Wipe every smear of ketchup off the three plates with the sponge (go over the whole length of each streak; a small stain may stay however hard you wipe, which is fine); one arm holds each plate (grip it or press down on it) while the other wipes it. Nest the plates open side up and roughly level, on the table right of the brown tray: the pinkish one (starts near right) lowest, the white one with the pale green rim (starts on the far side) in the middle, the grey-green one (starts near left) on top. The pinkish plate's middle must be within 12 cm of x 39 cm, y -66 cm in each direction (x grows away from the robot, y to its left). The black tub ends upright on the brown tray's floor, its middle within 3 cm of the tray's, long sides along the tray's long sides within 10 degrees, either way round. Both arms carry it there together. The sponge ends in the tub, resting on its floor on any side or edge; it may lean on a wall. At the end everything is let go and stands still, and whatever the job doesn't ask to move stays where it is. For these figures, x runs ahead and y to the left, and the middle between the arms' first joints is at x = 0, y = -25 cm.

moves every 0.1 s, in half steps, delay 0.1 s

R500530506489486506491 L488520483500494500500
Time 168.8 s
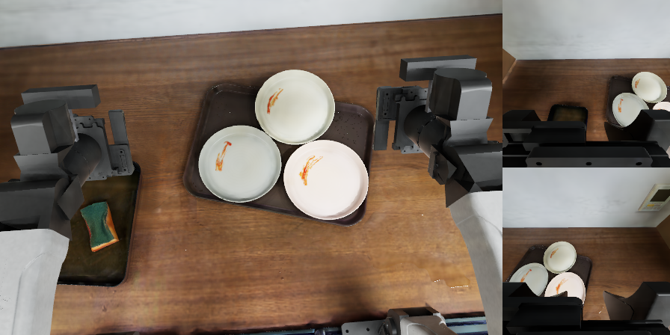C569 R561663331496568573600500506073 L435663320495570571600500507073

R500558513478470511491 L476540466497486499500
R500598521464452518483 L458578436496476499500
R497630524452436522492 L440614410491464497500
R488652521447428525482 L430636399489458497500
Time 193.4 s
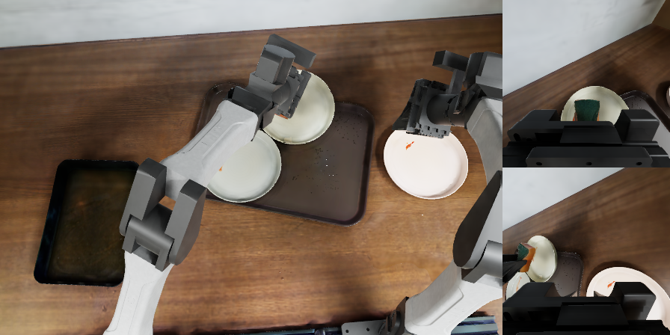C569 R574702350471582550593536494034 L515704371536567565586502450039

R370460579522528495500
R384478577520528496494
R394498576518528498494
R435522567516524499500
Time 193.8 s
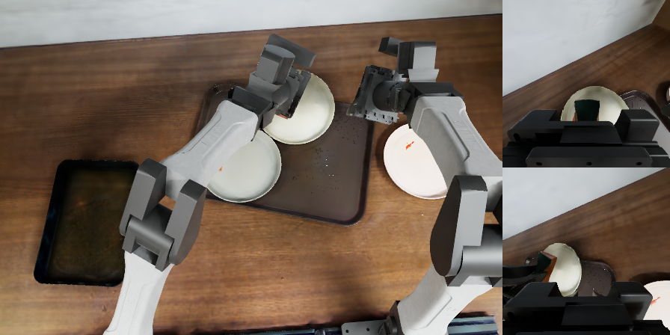C569 R551701358475579555593535493027 L515704371536567565586502450039

R470536556512522498500
R495516544512518498500
R506500532510516499500
R505490522510512499500
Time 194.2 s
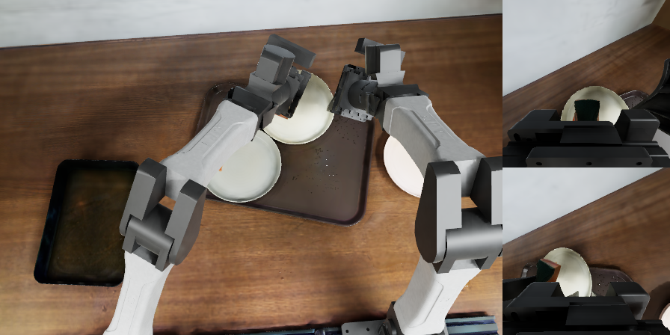C569 R543707364478578558593535489026 L515704371536567565586502450039

R503492516506510500500
R504494511506508498500
R503494510504508499500
R502496508504508499500
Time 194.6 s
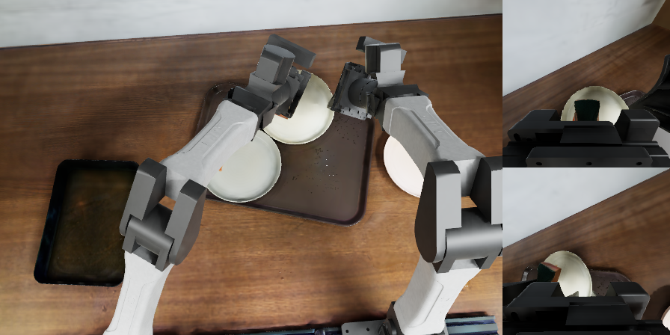C569 R544706365479577560593535488026 L515704371536567565586502450039

R502496508504508499500
R502496508504508499500
R502496508504508499500
R502494508504508499500
R504494507502506499500
R504494505
R502494506
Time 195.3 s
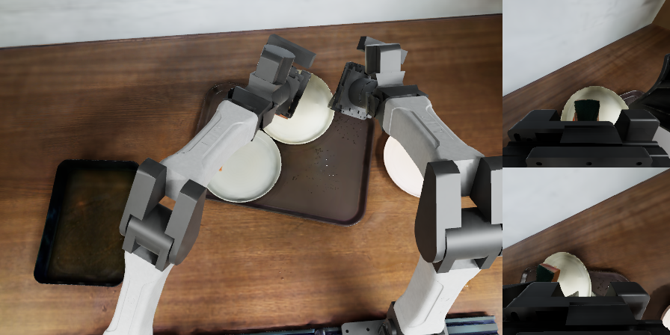C569 R544706365480577561593535487026 L515704371536567565586502450039

R499494504
R500494506
R500494506
R502494506
R502494506
R500494506
R500494506
R499494504
R500494506
R500494506
R502494506
R502512508
R503524510
R503532510
R500536506
R498530507
R497520511
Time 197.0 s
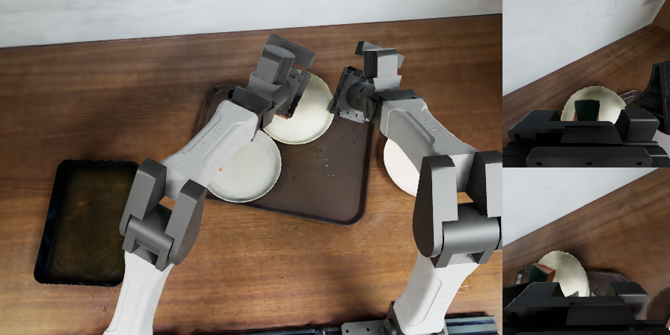C569 R544711365480577560593535487026 L515704371536567565586502450038

R498516513504504499500
R498516513
R499518511
R499520509
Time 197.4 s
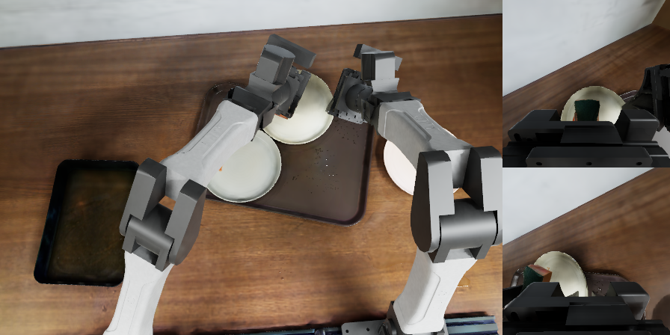C569 R544714367480577561593535487026 L515704371536567565586502450038

R498516507
R497510505
R497504505
R497502505
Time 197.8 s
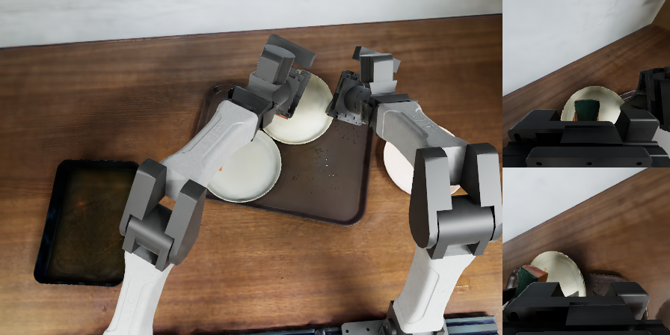C569 R544716367480577561593535487026 L515704371536567565586502450038

R497502505
R497502503
hold
R496502501
